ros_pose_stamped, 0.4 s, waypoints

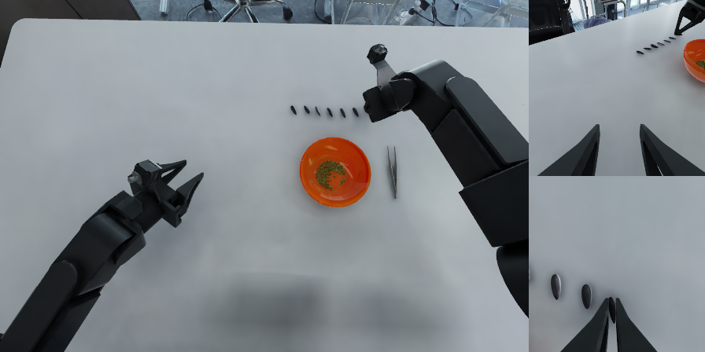R 631 -223 19, 25 11 -96, 41 -91 0, 6. L 453 165 100, 72 -51 -47, -58 -81 0, 39. Camera 349 22 552, 21 1 -98, 1 -100 0
right_pose: {position: {x: 0.6309, y: -0.2229, z: 0.0194}, orientation: {x: -0.969, y: -0.205, z: -0.133, w: 0.029}}
right_gripper: {position: 0.0064}
left_pose: {position: {x: 0.4534, y: 0.1655, z: 0.1005}, orientation: {x: 0.817, y: -0.262, z: 0.490, w: 0.156}}
left_gripper: {position: 0.0392}

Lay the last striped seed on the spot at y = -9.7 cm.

right_pose: {position: {x: 0.6308, y: -0.2231, z: 0.0192}, orientation: {x: -0.969, y: -0.205, z: -0.133, w: 0.029}}
right_gripper: {position: 0.0214}
left_pose: {position: {x: 0.4533, y: 0.1655, z: 0.1004}, orientation: {x: 0.817, y: -0.261, z: 0.490, w: 0.156}}
left_gripper: {position: 0.0400}
